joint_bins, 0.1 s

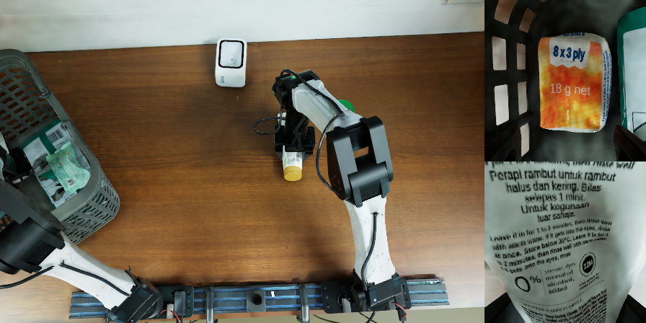R joints 17 136 106 -77 -7 24, 359 -112 23, -32 2 -95, -6 -100 0, 55. L joints 45 120 90 -37 -10 17, 321 620 77, 13 39 -91, 53 -81 -26, 65. Camera 21 16 906, 35 1 -94, -3 -100 -2

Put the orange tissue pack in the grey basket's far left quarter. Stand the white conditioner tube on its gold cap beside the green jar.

128 128 128 128 128 128 39 128 128 129 127 128 128 171
